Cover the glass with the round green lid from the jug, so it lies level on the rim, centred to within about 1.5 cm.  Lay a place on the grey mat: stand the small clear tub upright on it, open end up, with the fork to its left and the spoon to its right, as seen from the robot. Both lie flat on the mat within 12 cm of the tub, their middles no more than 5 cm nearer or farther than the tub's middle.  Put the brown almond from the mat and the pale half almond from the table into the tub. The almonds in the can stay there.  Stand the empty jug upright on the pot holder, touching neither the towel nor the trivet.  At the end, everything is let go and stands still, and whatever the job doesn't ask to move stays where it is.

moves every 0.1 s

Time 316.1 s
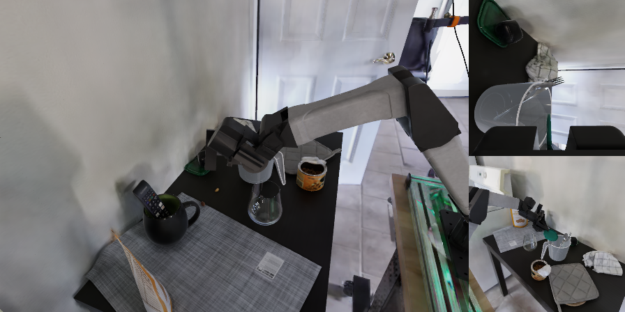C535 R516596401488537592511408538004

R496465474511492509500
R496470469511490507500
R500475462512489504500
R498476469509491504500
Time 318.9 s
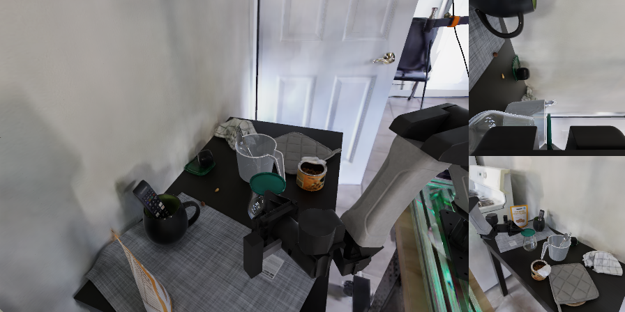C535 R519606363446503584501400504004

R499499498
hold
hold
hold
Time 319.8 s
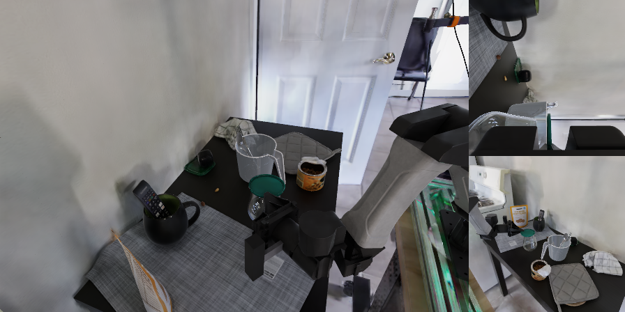C535 R519607362444503583501400505004

R500512503
R500512503
R500513503
R500513502
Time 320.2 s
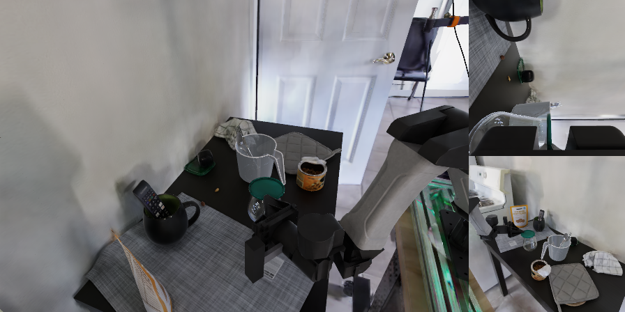C535 R519610362444504583501400506004

R500510502
R500507502
R500504502
R500503502
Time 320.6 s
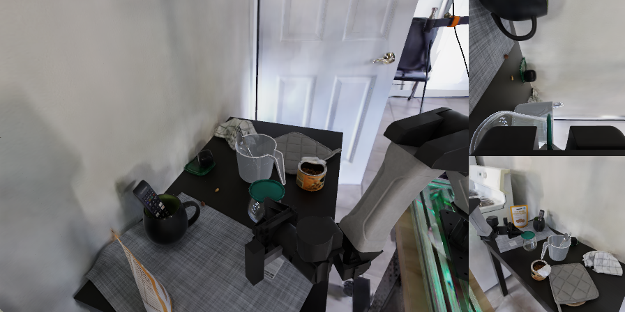C535 R519611362444505583500400506004

R500502501
R500502501
R499502501
R499502500
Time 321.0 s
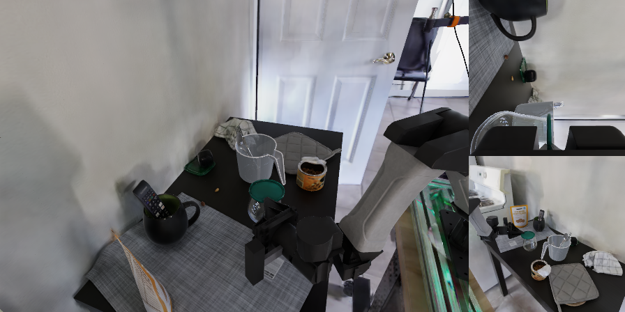C535 R519611362444505583501400507004

hold
hold
hold
hold
R500500501499500500525
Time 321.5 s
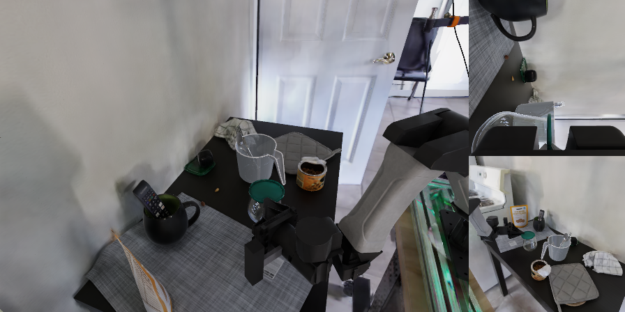C535 R519612362445505583502400507007

R500500501499500499525
R500500489500500499518
R500498478
R499485475495501502500
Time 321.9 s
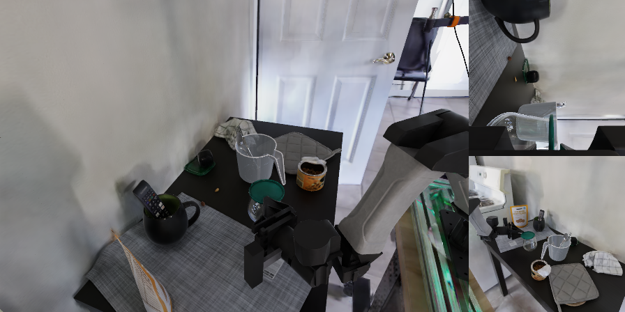C535 R518613360444506583502400509029

R500474474490503503500
R502459490485506505500
R503444505481509509500
R506448518478510510500
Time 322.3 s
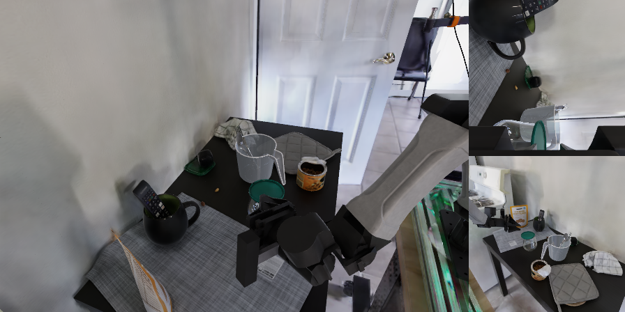C535 R515602355446515583510403524029

R509461528478510507500
R512481536477508503500
R512494537477506501500
R511500539477505502500
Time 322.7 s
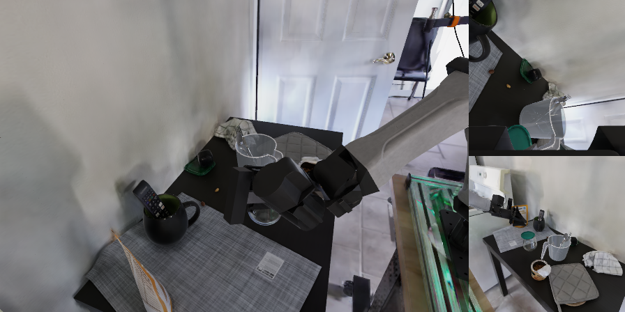C535 R516595367454530583520412543029

R507498539476504506500
R504494526482502506500
R501491525482502508500
R499490527481502510500
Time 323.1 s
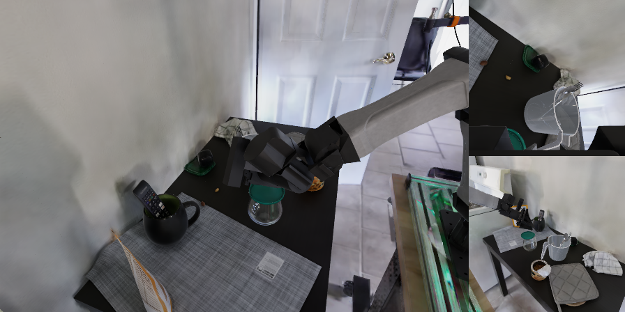C535 R518598379459545579526422557029

R498488520485500509500
R499487527484502510500
R499488530482502510500
R497485522485501510500
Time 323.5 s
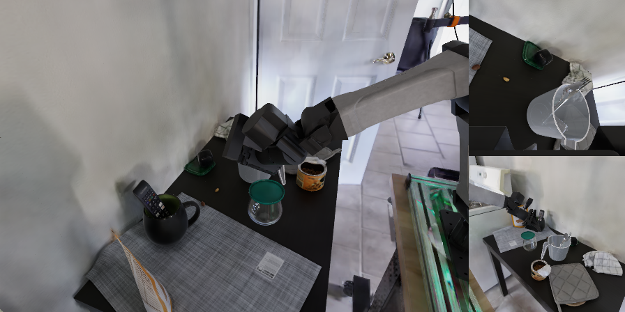C535 R518599389460555573535435568029

R497487527484502510500
R498492529483501509500
R497493521486500507500
R497497526484501507500
